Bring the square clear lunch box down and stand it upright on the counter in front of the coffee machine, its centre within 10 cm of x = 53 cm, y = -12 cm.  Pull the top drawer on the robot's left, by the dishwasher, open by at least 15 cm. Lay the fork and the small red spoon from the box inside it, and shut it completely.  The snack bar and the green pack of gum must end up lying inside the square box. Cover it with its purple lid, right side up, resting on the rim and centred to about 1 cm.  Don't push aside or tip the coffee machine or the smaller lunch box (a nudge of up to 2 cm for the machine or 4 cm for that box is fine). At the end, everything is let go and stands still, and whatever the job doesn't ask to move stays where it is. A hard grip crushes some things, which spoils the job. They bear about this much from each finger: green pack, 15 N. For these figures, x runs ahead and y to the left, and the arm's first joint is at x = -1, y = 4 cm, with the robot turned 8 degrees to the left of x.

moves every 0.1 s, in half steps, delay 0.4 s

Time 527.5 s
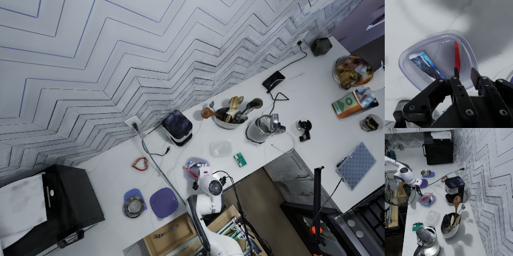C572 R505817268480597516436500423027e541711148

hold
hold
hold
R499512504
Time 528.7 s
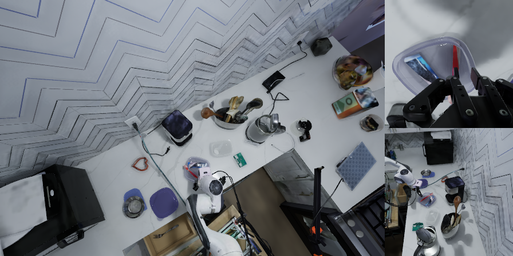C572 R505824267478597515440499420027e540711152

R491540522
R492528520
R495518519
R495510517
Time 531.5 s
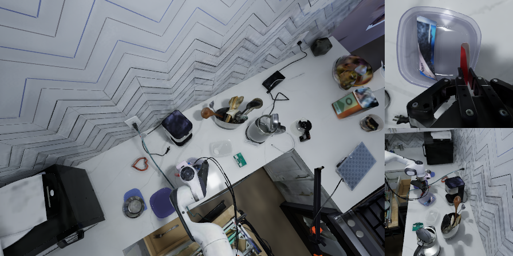C572 R495815268508600501491501400014e533712163

R522486487499500491490
R517486489500500494490
R510488491
R507492494
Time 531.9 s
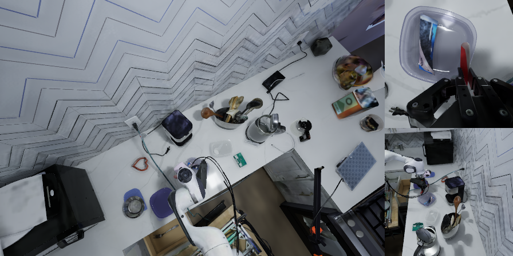C572 R495813267510600501494501400014e534711160

R504498495
hold
R501506498
R501506498
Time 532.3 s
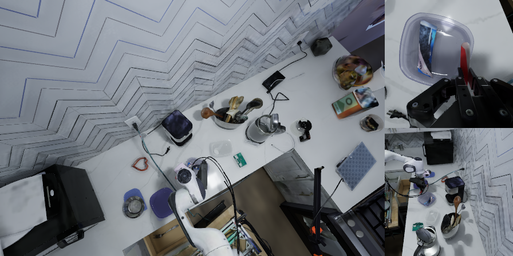C572 R497811266512599501495501400014e534711159

R498504499
hold
hold
hold
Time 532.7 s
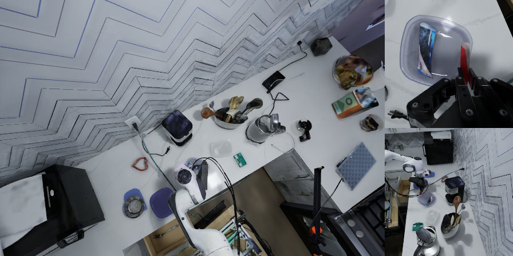C572 R497811266513599501494501400014e534711159

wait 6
R492502486502498501490
R486502469503494499490
R478504442503490499490
R471502420503486497490
R466502405505482498490
R475500426504486500490
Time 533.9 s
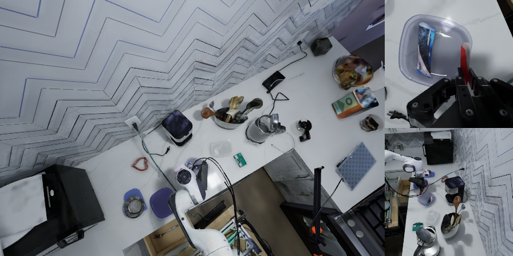C572 R497811265513599501495502400014e535711157

R479500423504486500490
R479500421504486500490
R472502412505484498490
R475502426505486498490
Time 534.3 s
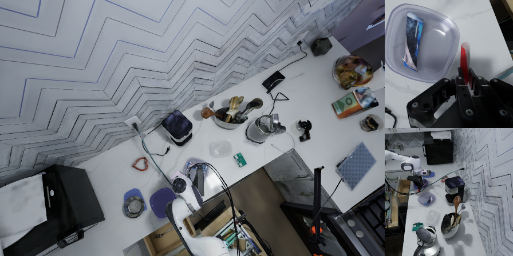C572 R492812254514599503503503400014e537711151

R473502421507486498490
R474502419506484500490
R470502411504484500490
R477500427504486500490
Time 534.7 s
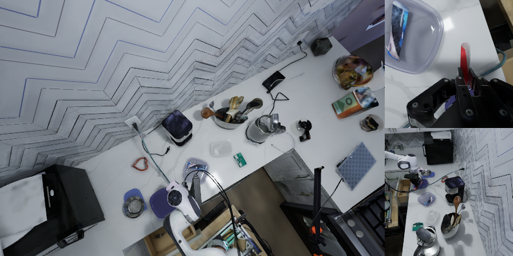C572 R488812243516599505510504401014e541711144

R474500423504486500490
R474500419504486500490
R469502409503484499490
R475500421503486499490
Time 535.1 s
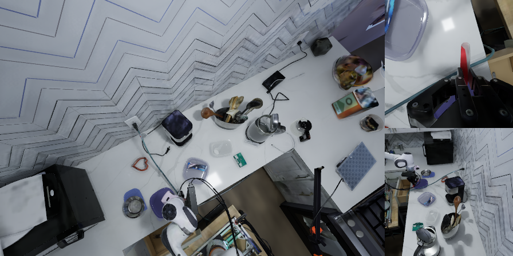C572 R484813232516598509517506402014e546712137

R474500417501486498490
R474498413500486500490
R470500400498484499490
R476498413498488499490
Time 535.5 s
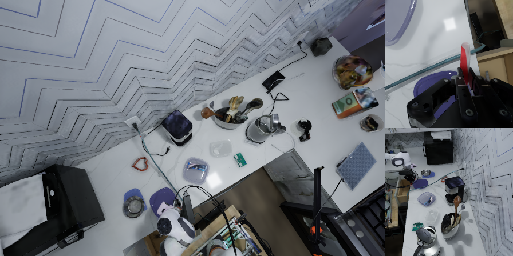C572 R479814221517598514525509404014e550714132

R477498410498488499490
R476498407498488499490
R472498397497486497490
R478498412497488497490
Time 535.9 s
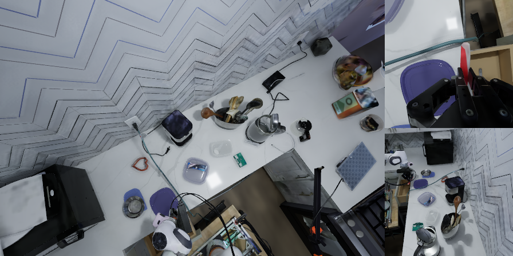C572 R475814211517597518533511406014e554716128

R477504411497488497490
R477514411497486497490
R471520403497486497490
R478518418496488499490
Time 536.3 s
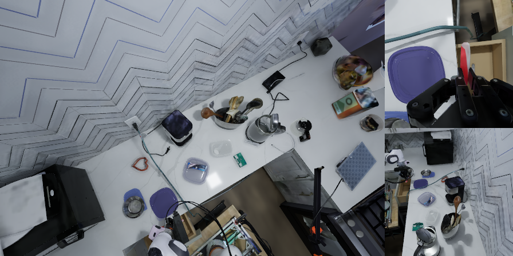C572 R470815199517596521540513409014e558718126

R480536430496492499490
R480554441496492500490
R477570444496494500490
R479586455494496500490
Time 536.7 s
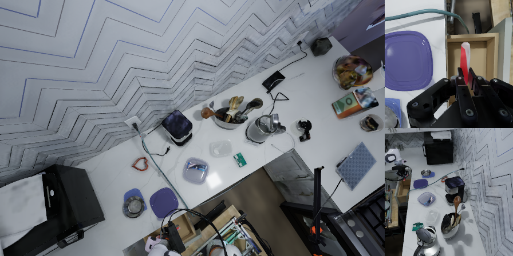C572 R466817188517596524547514413014e560718125

R480596464494498500490
R480598473492500499490
R483602478492500499490
R484602485494500500490
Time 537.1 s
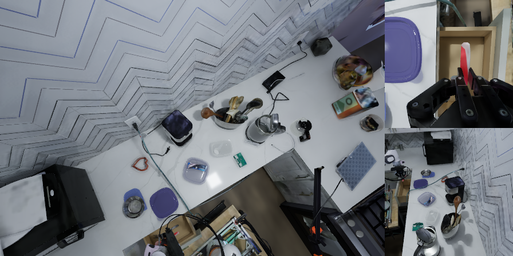C572 R465825182517595526550515415014e558717127

R486598492
R486600499
R485600501
R484592502
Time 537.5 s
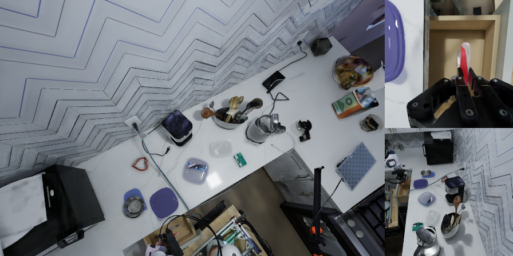C572 R463840179516596525551514415014e550714131

R484596502494502498490
R484598502494502498490
R485584501494502498490
R482578497492502499490
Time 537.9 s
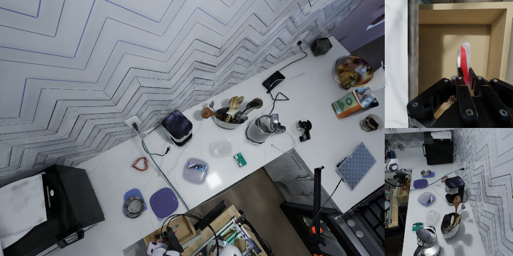C572 R463853180515595526551514415014e537712137

R477568498492502499490
R474560501494502500490
R477544499494504500490
R477538499496504500490
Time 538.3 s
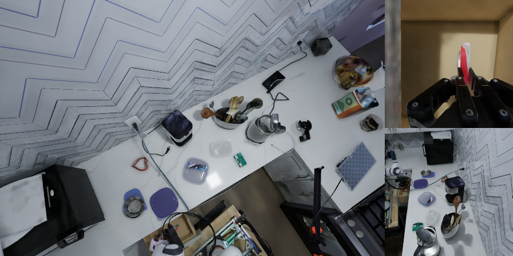C572 R463866181516595526552514416014e524712147

R478532500
R481530504
R483528504
R484526507
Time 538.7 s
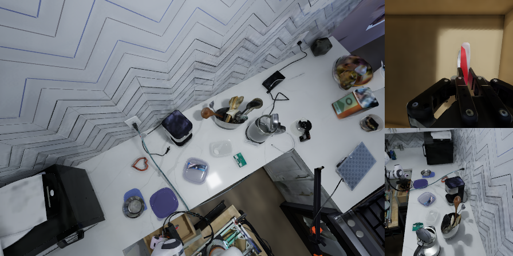C572 R462873181517596524551512415014e516714157

R486526509
R486526509
R487524510
R486518508
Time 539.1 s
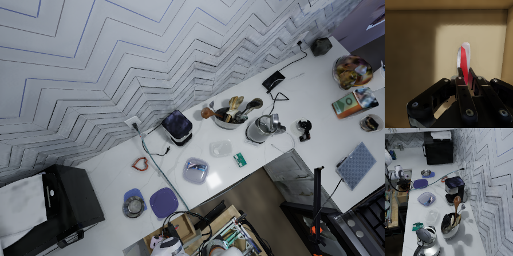C572 R462876181516596524551513415014e512715162

R486512508
R486508508
R488506508
R490504509
